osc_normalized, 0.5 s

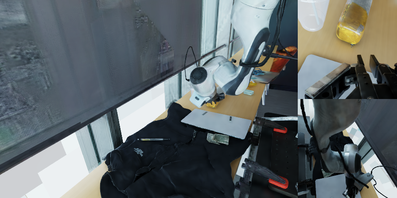R 582 -286 80, 3 -75 -66, -94 -24 24, 17. Camera 328 571 511, 58 -70 -41, -79 -61 -9

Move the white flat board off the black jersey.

[-0.274, 0.363, 0.014, 0.050, 0.381, 0.382, 0.64]
